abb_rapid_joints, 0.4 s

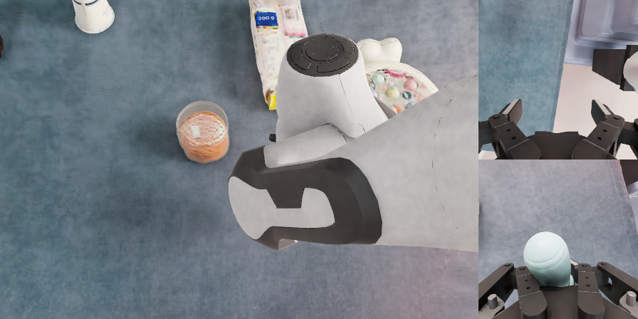R joints 18 8 -3 -145 1 146 85, 410 -145 82, -14 -3 -99, -89 44 11, 0. L joints 1 -40 0 -153 1 111 44, 325 256 315, -3 1 -100, -100 -1 3, 85. Camera 129 -6 879, 43 -6 -90, -15 -99 0
T_ROB_R: MoveAbsJ [18.0,8.5,-3.3,-145.2,1.1,145.5,84.6], vmax, fine, tool0;
T_ROB_R: g_MoveTo 0.3;
T_ROB_L: MoveAbsJ [0.7,-39.9,0.1,-153.2,0.7,111.5,44.5], vmax, fine, tool0;
T_ROB_L: g_MoveTo 85.0;

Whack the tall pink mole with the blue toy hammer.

T_ROB_R: MoveAbsJ [16.7,17.6,-1.4,-145.0,5.2,154.0,82.5], vmax, fine, tool0;
T_ROB_R: g_MoveTo 0.0;
